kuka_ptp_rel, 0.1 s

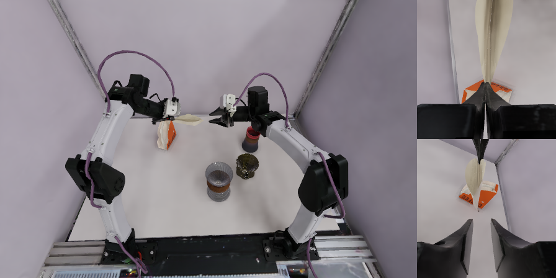R joints 19 101 92 -9 -59 -46, 415 -17 313, 17 97 -16, 87 -7 49, 25. L joints -11 112 125 -71 39 84, 440 147 289, 31 -70 -64, -87 7 -49, 0. Camera -118 1 808, 65 0 -76, -2 -100 -1

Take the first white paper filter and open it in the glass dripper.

R: PTP_REL {A1 -0.05, A2 0.00, A3 0.12, A4 0.13, A5 -0.40, A6 -0.03}
R: GRIP(25.9)
L: PTP_REL {A1 0.01, A2 -0.16, A3 -0.32, A4 0.15, A5 0.01, A6 0.01}
